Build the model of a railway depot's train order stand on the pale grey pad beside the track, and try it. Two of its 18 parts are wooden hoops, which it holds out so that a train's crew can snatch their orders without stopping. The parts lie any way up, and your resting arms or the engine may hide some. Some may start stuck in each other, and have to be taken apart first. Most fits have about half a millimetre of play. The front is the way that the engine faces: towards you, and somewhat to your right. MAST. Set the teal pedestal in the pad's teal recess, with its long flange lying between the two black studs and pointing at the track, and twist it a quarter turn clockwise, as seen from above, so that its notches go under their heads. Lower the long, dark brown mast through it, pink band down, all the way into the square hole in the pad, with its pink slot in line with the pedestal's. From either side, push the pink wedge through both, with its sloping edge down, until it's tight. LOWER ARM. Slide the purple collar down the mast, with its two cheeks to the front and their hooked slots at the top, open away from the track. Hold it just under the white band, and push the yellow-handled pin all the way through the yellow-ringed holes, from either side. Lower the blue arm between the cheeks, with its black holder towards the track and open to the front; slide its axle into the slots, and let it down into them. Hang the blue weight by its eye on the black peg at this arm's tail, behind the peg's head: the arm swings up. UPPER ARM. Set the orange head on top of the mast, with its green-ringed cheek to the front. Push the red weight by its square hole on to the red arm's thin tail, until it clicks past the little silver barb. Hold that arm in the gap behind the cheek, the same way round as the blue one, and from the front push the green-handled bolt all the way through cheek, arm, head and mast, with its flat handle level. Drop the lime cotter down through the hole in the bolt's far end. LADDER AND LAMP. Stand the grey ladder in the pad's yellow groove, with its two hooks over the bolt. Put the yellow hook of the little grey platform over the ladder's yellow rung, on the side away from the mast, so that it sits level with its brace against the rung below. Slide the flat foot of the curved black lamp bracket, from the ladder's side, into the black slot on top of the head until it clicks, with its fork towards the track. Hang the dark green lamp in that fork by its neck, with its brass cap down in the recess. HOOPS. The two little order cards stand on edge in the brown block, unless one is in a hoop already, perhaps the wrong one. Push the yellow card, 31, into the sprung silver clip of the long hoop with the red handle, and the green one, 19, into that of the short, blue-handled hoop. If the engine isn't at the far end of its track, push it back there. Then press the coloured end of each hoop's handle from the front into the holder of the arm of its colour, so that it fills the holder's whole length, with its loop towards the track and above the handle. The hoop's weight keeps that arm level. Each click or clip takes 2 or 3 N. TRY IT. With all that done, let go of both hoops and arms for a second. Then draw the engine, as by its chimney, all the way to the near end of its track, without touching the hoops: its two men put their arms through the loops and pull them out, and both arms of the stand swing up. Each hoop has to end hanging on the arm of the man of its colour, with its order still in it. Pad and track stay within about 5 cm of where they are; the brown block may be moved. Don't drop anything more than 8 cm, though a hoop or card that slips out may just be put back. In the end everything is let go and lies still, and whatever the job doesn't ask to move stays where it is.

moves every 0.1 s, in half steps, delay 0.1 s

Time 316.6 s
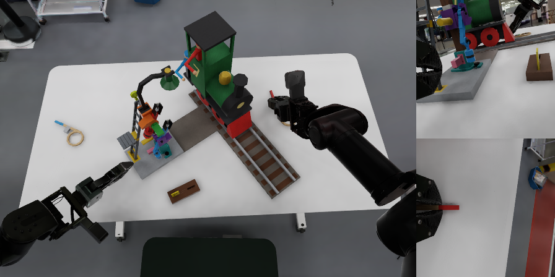C567 R559716382486570570598497522008e591631265 L440704316561537570460591488000e372612226

R500502498498500500493
R500500500500500502493
hold
hold
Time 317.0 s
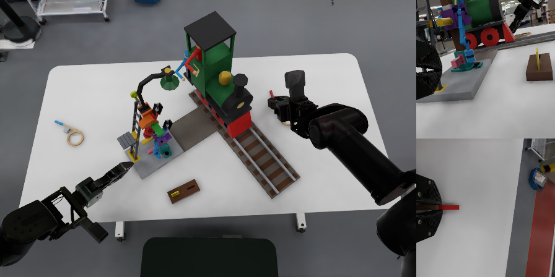C567 R559716382486571569597497522008e592630265 L440704316561537570460591488000e372612226

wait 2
R500470498500500500493 L500500500500500500517
R503440496500498498493 L500500500500500500517
R511426484504488489493 L500500500500500500516
R519430469506480479493 L500500500500500500507
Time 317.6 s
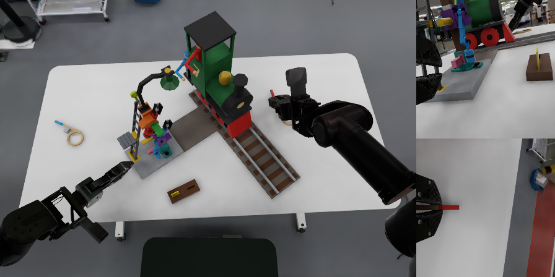C567 R559710380486571569597496524008e595628264 L440704316561537570460591488013e372612226

R516462473504484482493
R514470470506484483493
R517466457505478476493
R523458448506474471493
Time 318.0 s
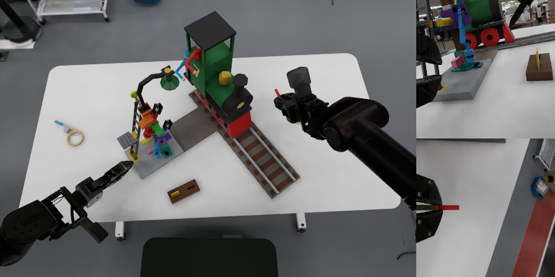C567 R561702373487571569592483536008e605622259 L440704316561537570460591488017e372612226

R525452450508474471493
R521456449508472473493
R519460449506472473493
R512460451508474473493e534474464
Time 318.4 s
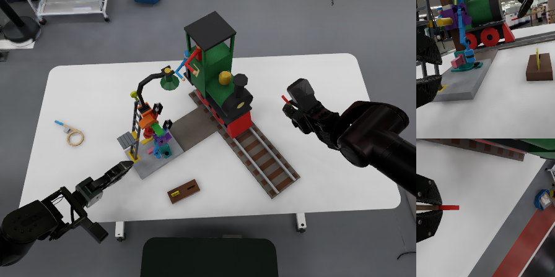C567 R565694363487571570578464551008e614615253 L440704316561537570460591488017e372612226

R503460454510472473493e530478463
R495466456511472476493
R493470456511472476493
R488474457511472478493
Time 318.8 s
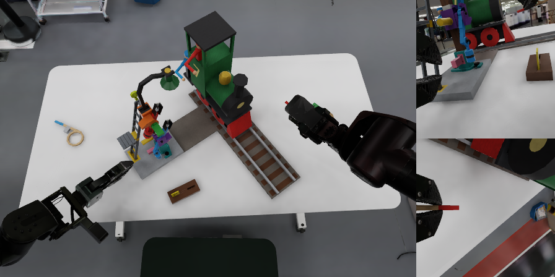C567 R566687354487568572559447561008e620610246 L440704316561537570460591488017e372612226

R484472460511472478493
R482478468510474482493 L510472500503508505500
R481482474509478486493 L521444498508516512500
R484486476509480486493 L524424505514518513500
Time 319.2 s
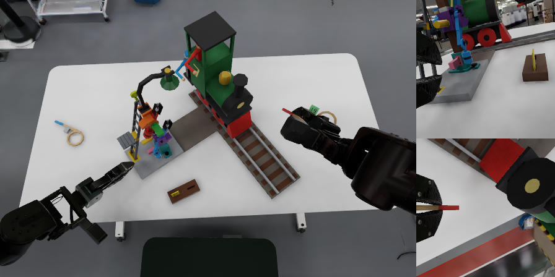C567 R562682347482565574539435566008e623606241 L442701315563538568457590490017e371610225

R487490483506488491493 L515448505509512508500
R487490485506488493493 L514450503507512507500
R483486484508484489493 L520440500510516512500
R478486477509480487493 L524422505514518513500
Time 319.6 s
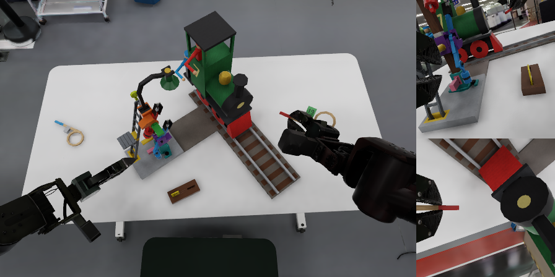C567 R560680344479563575527430566008e625605239 L446690315567539563450586500017e369604222

R485492485506486493493 L516448503509512508500
R484492487506486493493 L513450505509512508500
R480490486508484489493 L520442500510516512500
R473488480508480489493 L524422505514518513500
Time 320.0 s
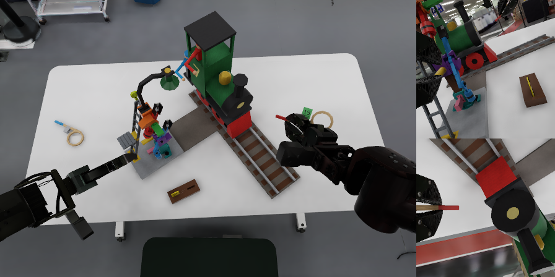C567 R556678341475560576514425565008e626604237 L449680315571540558444582511017e368599220

R483494484506486493493 L516448503509512508500
R484492487506488493493 L513448505508512510500
R477490485508484489493 L518440500510516512500
R469490481510478490493 L524420505514518513500
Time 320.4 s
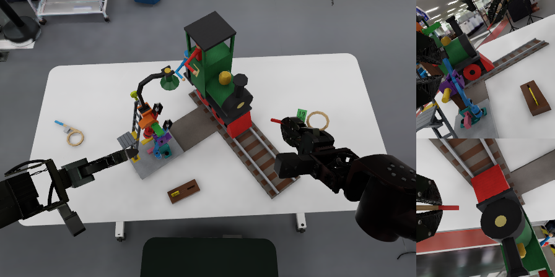C567 R552677338470558576503421562008e626603235 L453669315573543553440577521017e368595218

R480494486506486493493 L515450505508510510500
R482496486506486493493 L517448506510512510500
R470488486510480490493 L523442499512518513500
R469492481510480490493 L524432505514520513500
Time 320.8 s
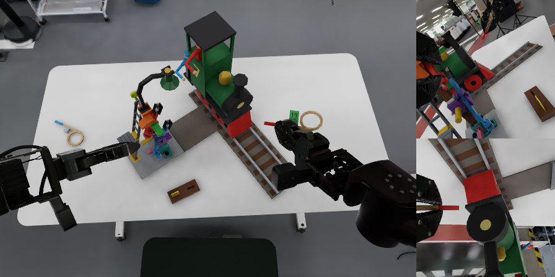C567 R547675335465556575490418557008e627603234 L457658314575546548437570532017e368593218

R464490478511476488493 L528438504515522515500
R457488473513472484493 L536438503516526520500
R451488471515470485493 L538444504518528520500
R447490471513468484493 L540452506520530521500
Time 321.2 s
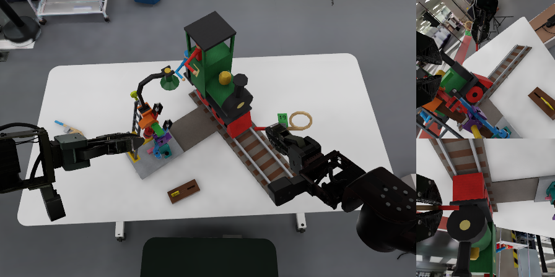C567 R539673330457553573473415546008e627603233 L463647314577551539436559549017e368592222

R446492473513468484493 L538468504518530520500
R444490476515468485493 L540476504518528520500
R440494473515468485493 L538488504518528520500
R436494475515468485493 L540496502518530520500
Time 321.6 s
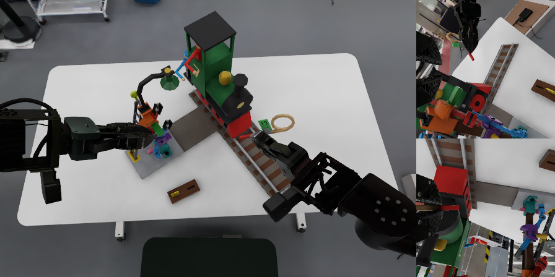C567 R528671325447552567455416529008e626604235 L470642313575559530440542568017e371595232

R430498473515470487493 L538504502517528518500
R428498475515470489493e485526523 L538508502517528518500
R449500481508480491493e489522514 L524506501512518513500
R451504488507484493493 L524504501510516510500
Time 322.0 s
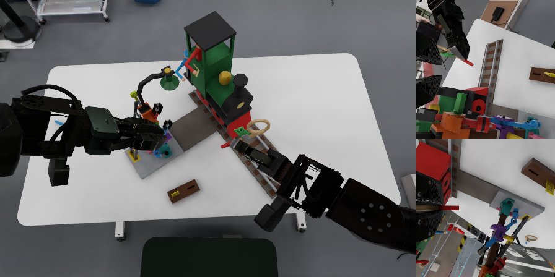C567 R515671320438551560443419510008e624607239 L477643313572565523450526583017e374597243

R438508485509478494493 L523510499509518514500
R428508481509476494493 L529510496509520514500e519492539
R430508484510478492493 L529510498512520513500e519490535
R430508484509480494493 L525510499512518513500
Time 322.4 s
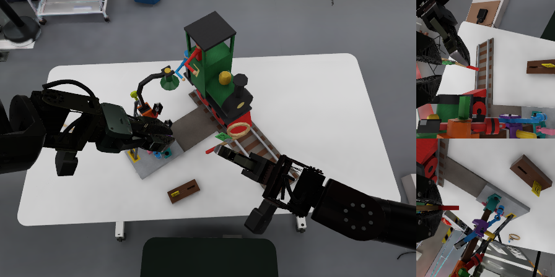C567 R504673317433551554438422497008e620611244 L481646313568571519459516590017e378597250

R438508485509482496493 L523510499508516510500
R452506486507484495493 L519508498507512507500
R473504492503490496493 L513504499503508505500
R488500500 L514508501503506505500
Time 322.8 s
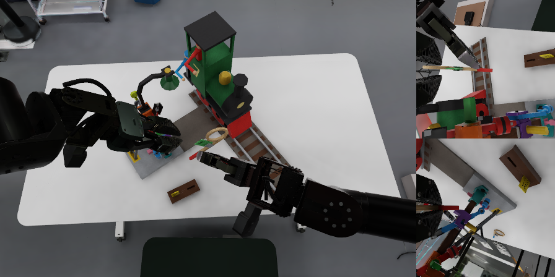C567 R493674314429551549436424486008e616614251 L485648313565574516467509594017e381596255

L516514503503504505500
L518516502
L514514503502504502500
L512514502
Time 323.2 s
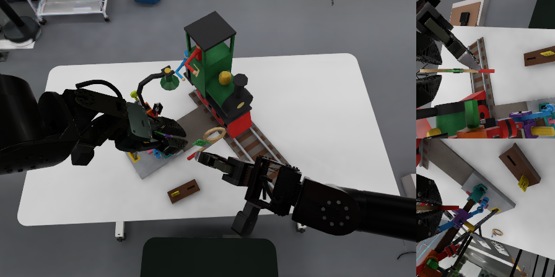C567 R492674314429551548436424485008e615615251 L488650313564575516469507595017e383597257

L512512502502502502500
L512510502
L512510502502504502500
L508508502
